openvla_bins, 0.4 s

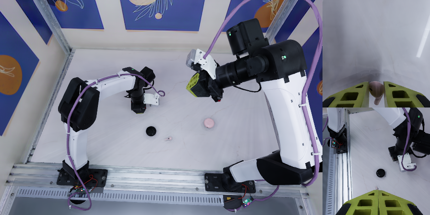R 83 -55 546, -75 22 63, 20 -82 53, 0. L -105 8 928, 1 51 86, 8 86 -51, 15. Camera 836, -1 -50 -86

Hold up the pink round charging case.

128 128 128 128 128 128 0 128 133 136 128 128 129 28
